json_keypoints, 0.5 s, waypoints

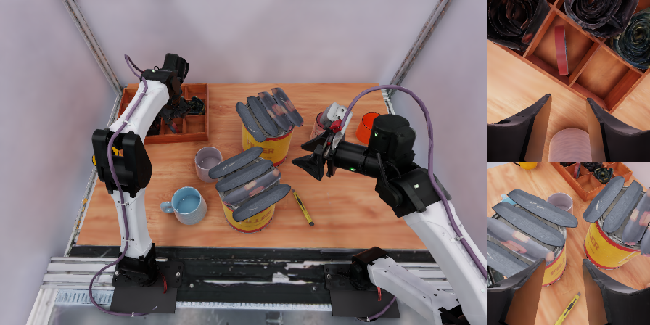R 229 -109 309, 47 84 -27, 88 -48 5, 41. L 484 266 128, 41 29 -86, 62 -79 3, 40. Camera -118 12 854, 51 2 -86, 2 -100 -2
{"right": {"points": [171.7, -209.3, 341.4, 202.0, -94.3, 307.2, 255.2, -123.5, 310.0]}, "left": {"points": [434.8, 231.0, 231.3, 502.6, 242.4, 128.4, 465.5, 289.8, 126.8]}}

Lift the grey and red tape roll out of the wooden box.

{"right": {"points": [172.6, -209.3, 340.6, 202.3, -93.9, 306.6, 255.9, -123.1, 309.4]}, "left": {"points": [446.7, 243.5, 215.1, 511.5, 262.5, 111.7, 471.9, 306.1, 111.6]}}
